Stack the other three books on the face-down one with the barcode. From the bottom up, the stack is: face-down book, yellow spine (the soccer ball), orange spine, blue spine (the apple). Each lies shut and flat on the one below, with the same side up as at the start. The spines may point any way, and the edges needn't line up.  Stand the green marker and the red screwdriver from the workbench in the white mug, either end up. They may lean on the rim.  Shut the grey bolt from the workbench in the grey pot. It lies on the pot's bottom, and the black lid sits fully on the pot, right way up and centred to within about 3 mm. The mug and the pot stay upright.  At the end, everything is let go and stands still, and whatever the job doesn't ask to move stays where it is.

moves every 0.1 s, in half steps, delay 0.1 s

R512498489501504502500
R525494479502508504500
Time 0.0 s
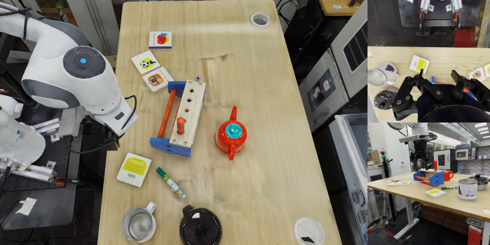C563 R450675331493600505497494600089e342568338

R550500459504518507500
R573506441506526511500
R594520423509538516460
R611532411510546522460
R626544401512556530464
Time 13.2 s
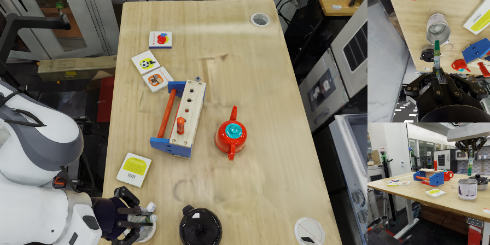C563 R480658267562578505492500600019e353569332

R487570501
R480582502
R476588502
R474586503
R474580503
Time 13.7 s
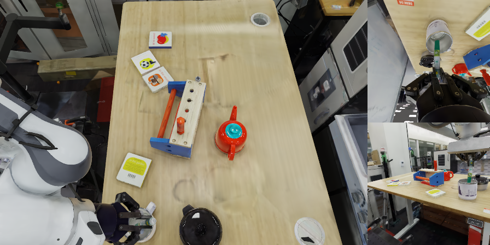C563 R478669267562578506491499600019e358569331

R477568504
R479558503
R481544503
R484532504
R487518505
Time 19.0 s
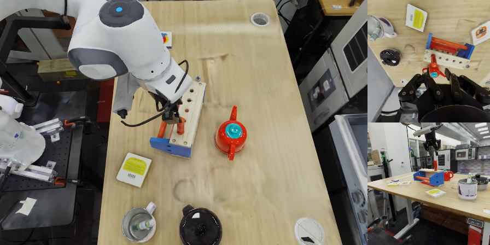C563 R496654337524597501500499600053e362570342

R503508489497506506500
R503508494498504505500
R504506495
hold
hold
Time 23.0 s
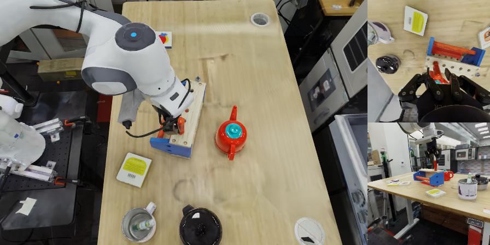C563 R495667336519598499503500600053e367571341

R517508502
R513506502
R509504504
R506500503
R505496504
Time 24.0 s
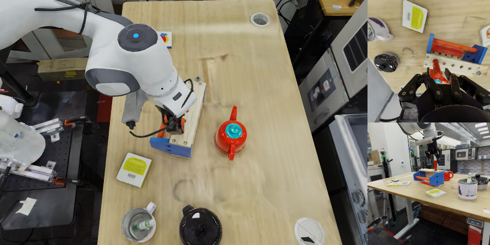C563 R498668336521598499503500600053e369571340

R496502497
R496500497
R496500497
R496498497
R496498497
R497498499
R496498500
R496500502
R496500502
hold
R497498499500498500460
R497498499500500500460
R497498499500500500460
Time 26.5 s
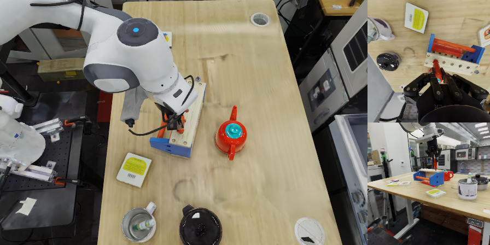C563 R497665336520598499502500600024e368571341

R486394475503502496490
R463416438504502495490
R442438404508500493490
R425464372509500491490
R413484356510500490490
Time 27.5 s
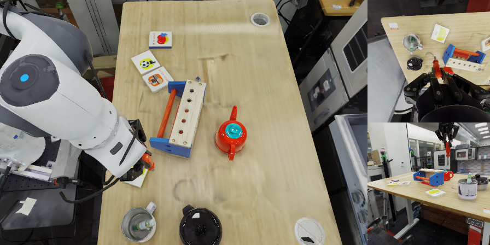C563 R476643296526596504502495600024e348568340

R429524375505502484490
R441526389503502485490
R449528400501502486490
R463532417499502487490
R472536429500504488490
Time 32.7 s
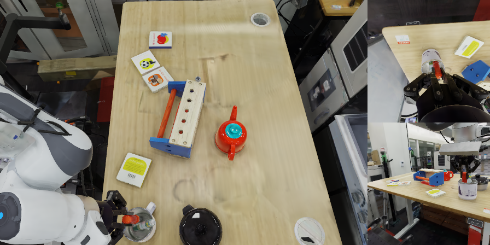C563 R463682270535593508502491600024e357569332

hold
R501498502500500500520
R501498502500500500520
R501498502500500500520
R500498500500500500512
hold
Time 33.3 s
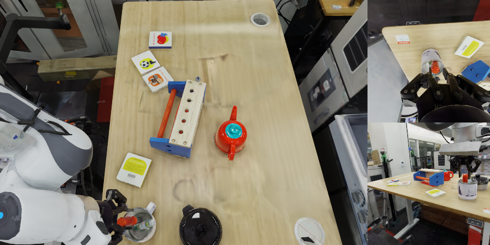C563 R463682270535593508502491600043e357569332

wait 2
R497482499
R495466498
R492436498
R486412496
R516410496501504511509
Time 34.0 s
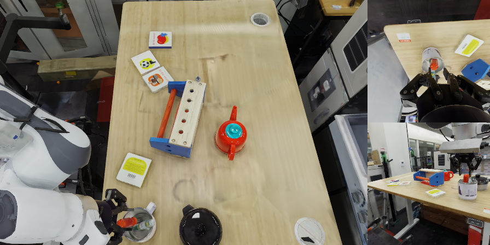C563 R464679269537593507502492600044e356569332

R544416494502506520509
R590450489500510530506
R627486487500512537500
R650522481498514542500
R660548475497516545500
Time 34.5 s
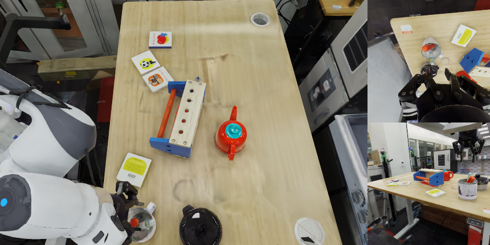C563 R475664270530595505506493600053e361571332

R654560468496516543500
R643560465494514540500
R622554465494514535500
R608546468494512531500
R587542470496512525500
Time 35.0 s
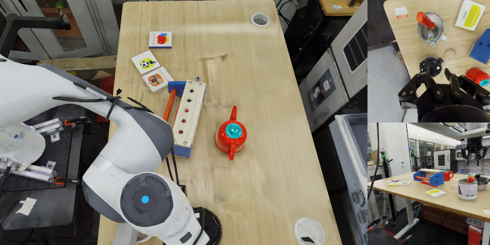C563 R499672269512599503513496599053e388581325

R571542472496510523500
R544530476496508518500
R522520478496506514500
R505508481497506511500
R496500484499506510500
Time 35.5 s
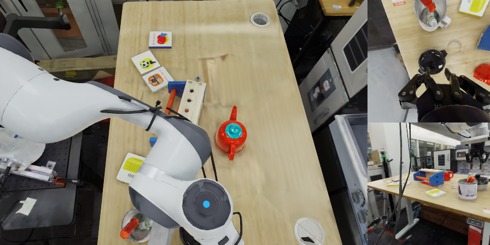C563 R512680267504600501516498599053e403595321

R490496485499506510500
R488498486499506510500
R491502487499504507500
R495506491
R498506496
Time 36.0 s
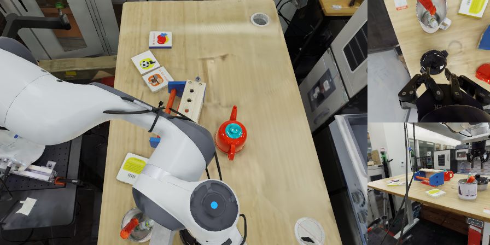C563 R511679266500600500518500598053e404597320

R500504500
hold
R500498504
R500496504
hold
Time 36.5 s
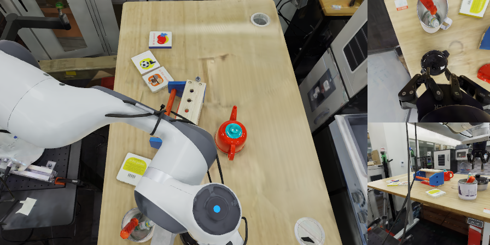C563 R511680265499600500518500598053e405598320

hold
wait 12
R499520498
R502536495
R505554493
R510566490
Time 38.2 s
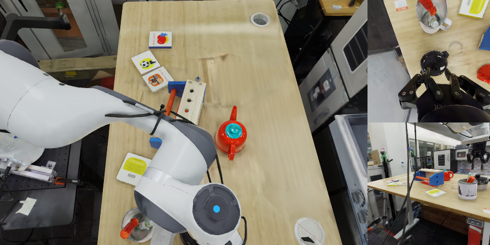C563 R511681266499600501518499598053e405598320

R515566490
R519560489
R520542491497500495500
R520526491497500495500
R520516491496500493500
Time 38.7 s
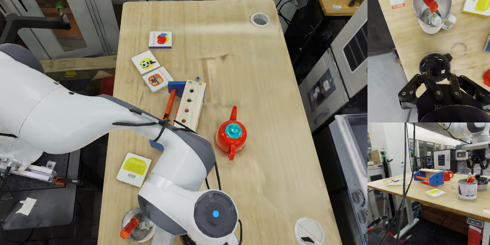C563 R510689265497600501518499598053e406600319

R518512492496500493500
R518512492496500493500
R517512493497500495500
R513512495
R510510497
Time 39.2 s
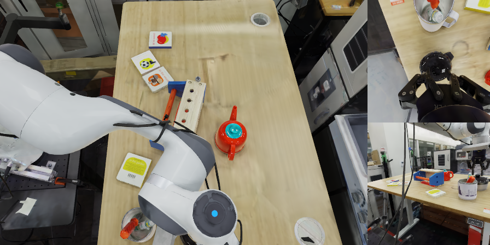C563 R511690265499600500518500598053e407600319

R508506498
R504504500
hold
hold
hold
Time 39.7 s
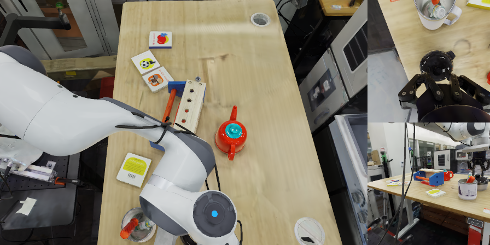C563 R512691264499600500518500598053e407601319

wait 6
R502498499500500500460
R499498498500500500460
R499498498500500500460
R499500498500500500460
R499500498500500500470
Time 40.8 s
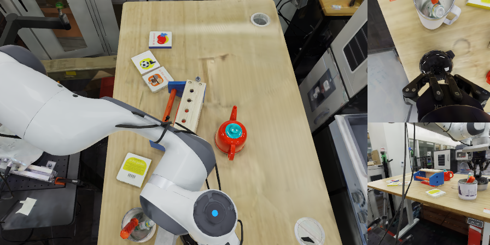C563 R512691264500600500518500598030e407600319

R497500499500500500471
R497500499500500500471
R498500501500500500471
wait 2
R496482505
R493464508
R476450539
R455440571
R424448615
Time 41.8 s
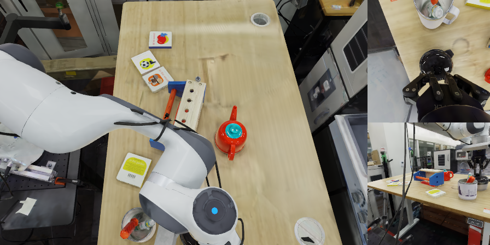C563 R513688266501600499518500598030e406598320

R399462647
R383490656
R377514653
R385544627
R397566603
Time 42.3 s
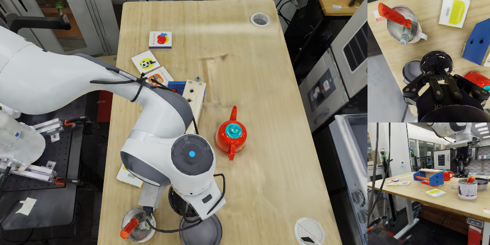C563 R502684290500600502518499598030e395585330

R421576569
R440578545
R460566522
R473556513
R483542507
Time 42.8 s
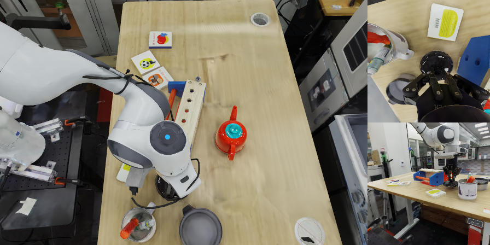C563 R492698301499600502519499598030e389581334

R492536507
R497524506
R498516505
R498508505
R498504505
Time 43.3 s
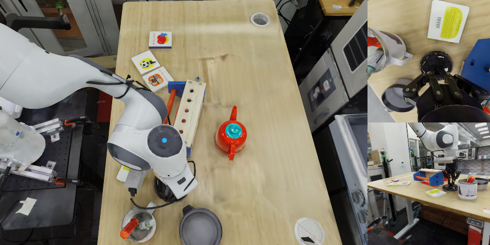C563 R490703301499600501519499598030e390581334

R497502506497498499524
R497502506497498499524
R496502505498500501524
R495500503498500501516
R495498498498500501507
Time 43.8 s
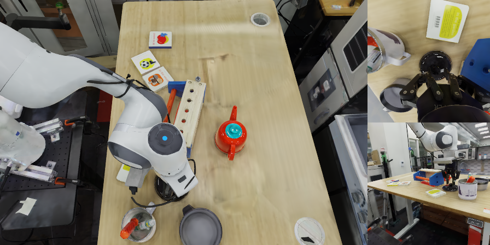C563 R491704302500600500518500598050e390582334

R495498496
R495496496
R496496497
R498496501
R499496503
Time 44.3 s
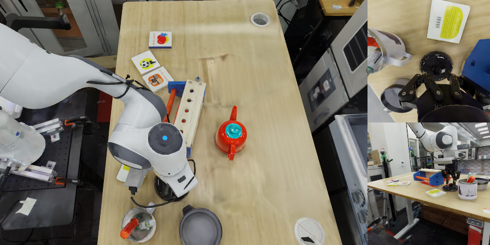C563 R490704301499600500518501598054e390582333

R499496503
hold
hold
hold
hold
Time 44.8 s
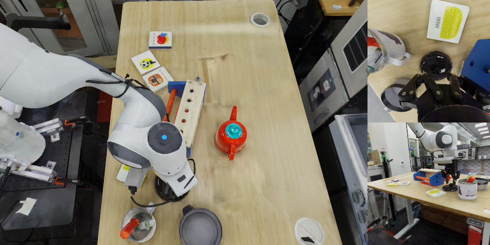C563 R490704302500600500518500598054e389581334

hold
R498482501
R498462501
R499426507499504498500
R499396514499508498500
R505370545498514496486
R510356577496518497486
R521366616495522496490
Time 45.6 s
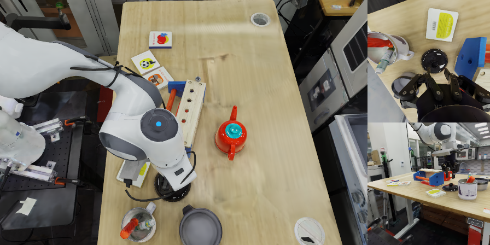C563 R491690304503600498523501597045e383577335

R527384645494524494500
R533414662493528492500
R534436669493530492500
R537456669493532492500
R540466668493534492500
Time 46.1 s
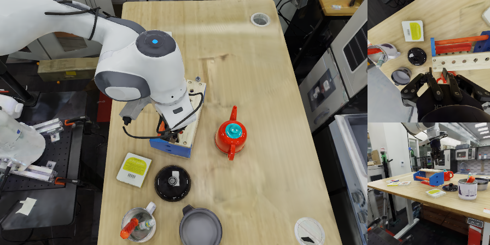C563 R497670332511599493538502592040e374573341

R542478667493534492500
R546484666495532491500
R549498658495528491500
R553508649494526494500
R552518631495522496500
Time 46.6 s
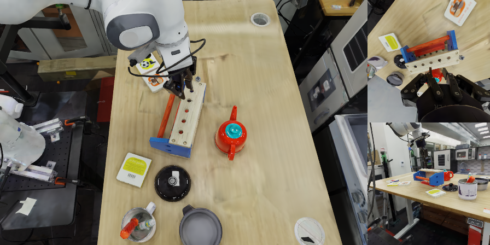C563 R502664364519598488555500583040e375574347

R551522618496520497500
R547530597496516500500
R545534582496514502500
R536528553497510504500
R528522530497506504500
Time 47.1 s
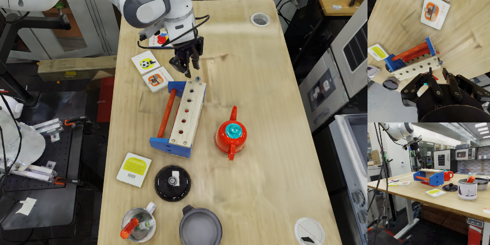C563 R507667384522596485563498577040e382578353

R521514513496504505500
R515508506497502506500
R510506506497502506500
R510506506498502505500
R511508508
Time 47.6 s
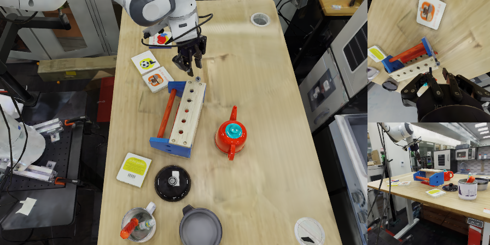C563 R509668386521596484565499576040e385580355

R509506509
R506504506
R502500504
hold
R496496500
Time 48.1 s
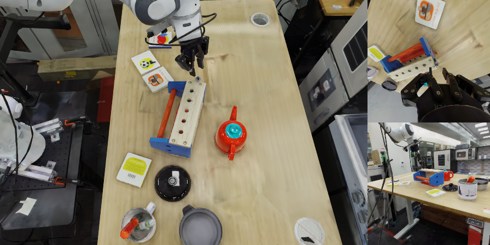C563 R511670387520597483565500576040e388581356

R496498500
R496498500
R495500498
R495498498
R495498498
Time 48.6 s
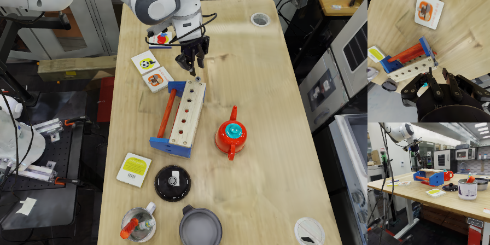C563 R511669387519597483566500575040e388581356

R495498498
R495498498
R495498498
R495498498
R495500498
R495500498
R495502498
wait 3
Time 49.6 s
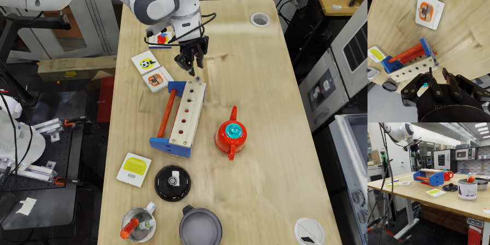C563 R510669387519597483566500575040e387581356

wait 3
R505516502
R507532501
R511546499
R518556499499498498500
R523554496
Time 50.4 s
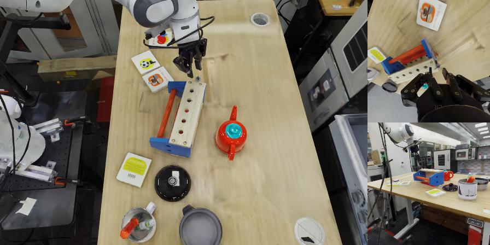C563 R509672386518597483565501576040e387581356

R526548497
R526532497
R522520499
R521512500
R521508500
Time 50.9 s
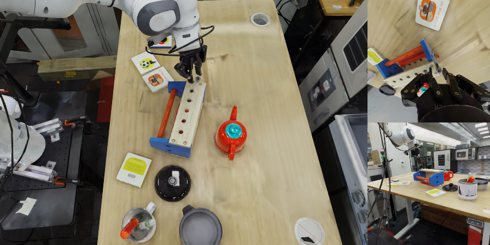C563 R509678386517597483565501576040e389582356

R521508500
R521508500
R518508499
R515506498
R512504498
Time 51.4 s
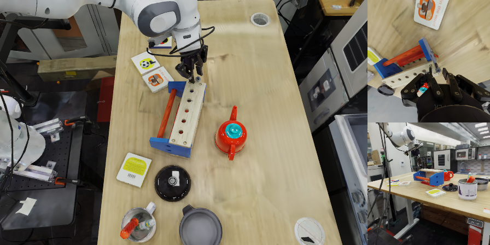C563 R511679386519597484564500576040e390583357

R509498500
R507496501
R504496500
hold
hold
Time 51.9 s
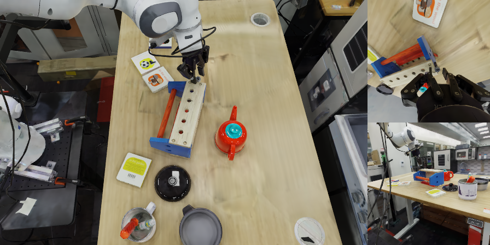C563 R512679386520597483564500577040e391583357

hold
hold
R497500499501502502460
R497498499501500502460
R498498501501500502464
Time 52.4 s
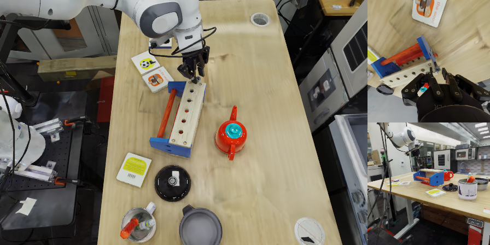C563 R512679386520597483565500576036e391583357

R496500502501500502473
R496500502501500502482
R495500503501500502482
R495500503501500502482
R496500502
R496500500
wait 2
R498482501
R497464504
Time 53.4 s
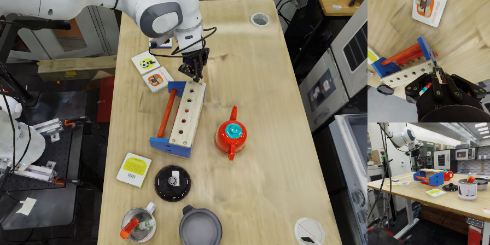C563 R512679386519597483565500576018e391583357

R499436503
R498412501
R498412460503498501490
R497420420505496504490
R496448369507496508490
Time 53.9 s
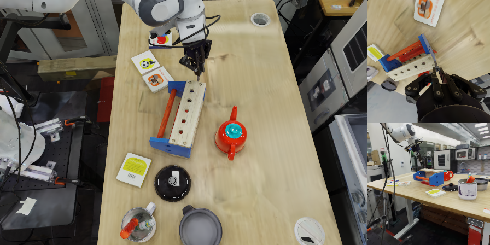C563 R513668384519597483566500575018e390582355

R497470337508498510490
R495492325509498511490
R491506327510496510490
R487514331510496510490
R486516334511496512490
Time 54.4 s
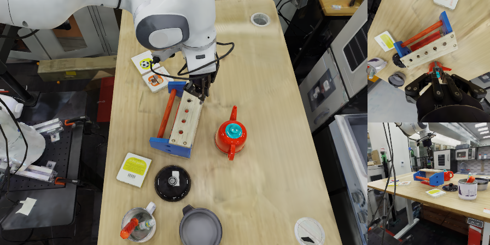C563 R515664354512599488566501575018e389580347

R487518336511496512490
R492520337511496512490
R500524338511496512490
R509528338511496512490
R514530335511496512490
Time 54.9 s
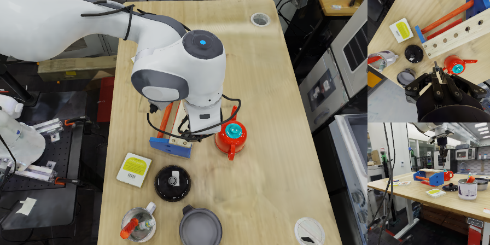C563 R512667322504600496566500575018e391582338

R518532335511496512490
R522532333510496510490
R524534333509496511490
R525534342508496510490
R527534350507496508490
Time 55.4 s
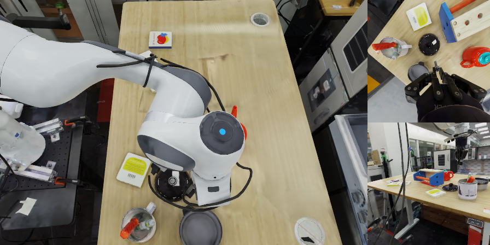C563 R511673291495600504566500575018e401591327

R527534366506496506490
R527534380503496505490
R529532399
R528532414499498503490
R526522444
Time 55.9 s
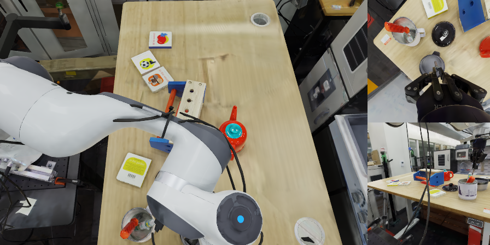C563 R511679268490599509566499575018e410606315

R525512466
R523502483
R518496492496496497490
R515494494
R511494494
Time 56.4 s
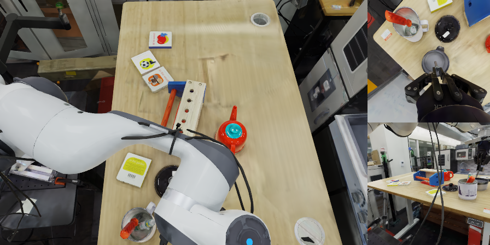C563 R513682263490599510566499576018e414616311

R508498493
R503502494
R500504496
hold
hold
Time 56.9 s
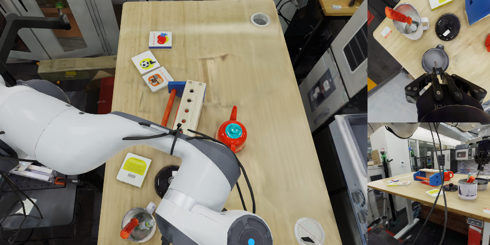C563 R514681262490599509565499576018e414617310

hold
hold
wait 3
R500514500
R501532502
R501556502
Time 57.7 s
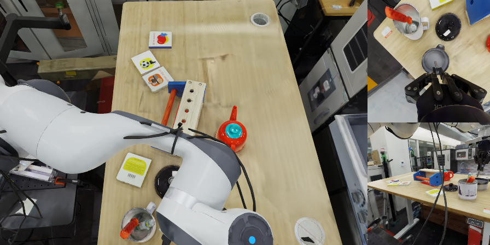C563 R514682262490599508564500576018e414618311

R504576503
R504580503
R502574504
R501556502
R501542502
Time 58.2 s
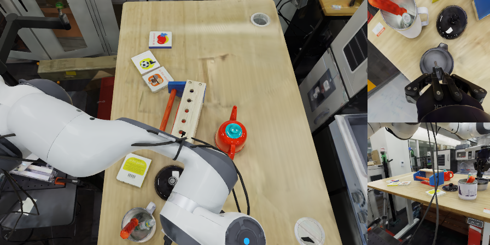C563 R514694262489599509565501576018e415618311

R503524501
R504512503
R504506503
R505504502
R504504503498500496520
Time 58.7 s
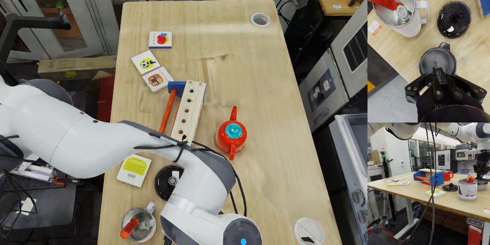C563 R514697262489599509565501576018e415618312

R504504503498500496520
R502504504499500498519
R497500504500500500511
R496494502
R496492502
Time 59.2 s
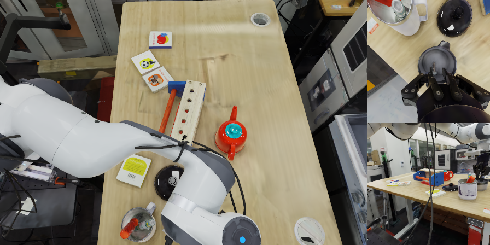C563 R515698262490599508565500576037e415618312

R496494502
R498496501
hold
hold
hold
